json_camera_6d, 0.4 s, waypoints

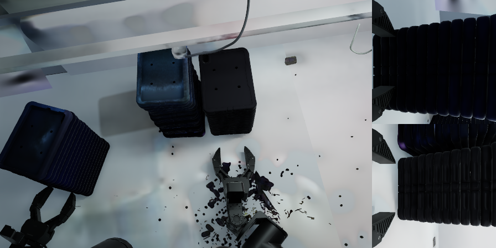R 160 86 966, 1 -81 59, 99 -6 -10, 82. L -425 228 961, 29 -77 57, 95 21 -21, 83. Camera 960, -12 -38 -92
{"right": {"position": [0.160, 0.086, 0.966], "rotation": [-0.118, -0.583, -0.804, 0.993, -0.060, -0.101], "gripper": 0.082}, "left": {"position": [-0.425, 0.228, 0.961], "rotation": [-0.048, -0.604, -0.796, 0.955, 0.206, -0.214], "gripper": 0.083}}

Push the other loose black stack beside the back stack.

{"right": {"position": [0.160, 0.085, 0.966], "rotation": [-0.117, -0.584, -0.803, 0.993, -0.060, -0.102], "gripper": 0.081}, "left": {"position": [-0.426, 0.223, 0.958], "rotation": [-0.045, -0.592, -0.804, 0.956, 0.208, -0.207], "gripper": 0.080}}
